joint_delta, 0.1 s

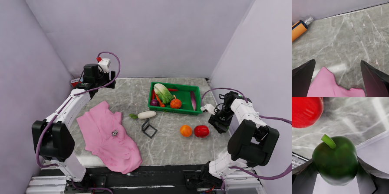R joints -24 97 72 -65 -1 -75, 257 -459 92, 3 2 -100, 78 -63 2, 66. L joints -10 103 90 -14 3 5, 524 216 241, 87 -20 -45, -24 -97 -5, 85. Camera -73 5 823, 62 -3 -79, -4 -100 1

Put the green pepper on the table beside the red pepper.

R487518445592496482460
